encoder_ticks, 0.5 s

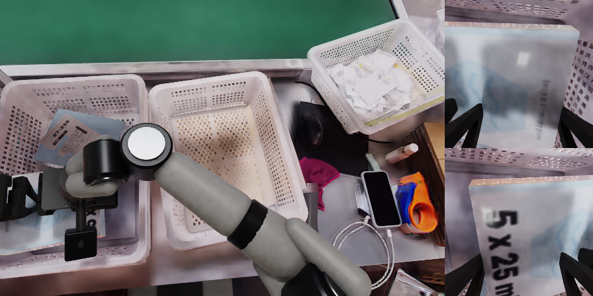R joints -40 17 -49 -94 -39 -45 -75, 392 121 213, -9 40 -91, -11 91 41, 70. L joints -92 47 -106 -81 -33 -47 -26, 382 220 223, 0 -13 -99, -15 98 -13, 69. Camera 300 -105 726, 34 -9 -94, -6 -100 7
1597,2242,1495,975,1605,1536,1195,70,1001,2578,847,1125,1668,1508,1756,69

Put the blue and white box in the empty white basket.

1595,2238,1497,967,1617,1542,1193,69,999,2575,853,1118,1683,1504,1758,69
